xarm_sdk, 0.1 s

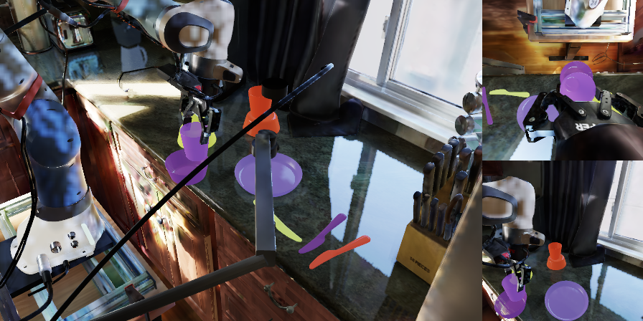R 329 -69 134, -27 -1 -96, 0 100 -1, 77. Camera -147 -859 746, 50 62 -60, 78 -62 0
arm.set_servo_cartesian([329.3, -69.3, 133.9, -179.6, -15.5, 179.8])
arm.set_gripper_position(747)

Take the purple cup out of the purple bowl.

arm.set_servo_cartesian([365.6, -82.7, 157.8, -179.9, -15.3, 180.0])
arm.set_gripper_position(358)
